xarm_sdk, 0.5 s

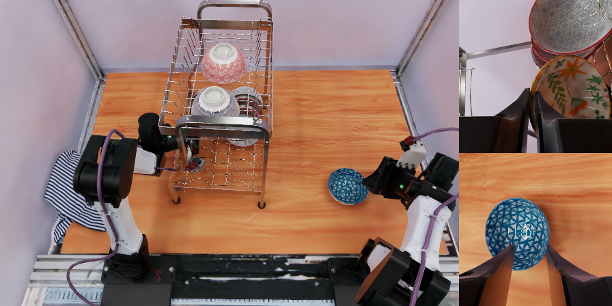R 223 -338 111, 73 26 -63, 5 -94 -33, 35. L 406 125 153, 37 -92 -10, 9 14 -99, 7. Camera -189 30 962, 51 3 -86, 1 -100 -3
right.set_servo_cartesian([222.7, -338.0, 111.0, -152.5, -44.3, -17.2])
right.set_gripper_position(346)
left.set_servo_cartesian([406.1, 124.8, 152.8, -95.5, 7.4, -158.8])
left.set_gripper_position(68)

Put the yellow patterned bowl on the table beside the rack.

right.set_servo_cartesian([222.6, -338.0, 111.0, -152.4, -44.3, -17.2])
right.set_gripper_position(356)
left.set_servo_cartesian([400.8, 126.1, 171.5, -94.0, 12.3, -159.5])
left.set_gripper_position(0)
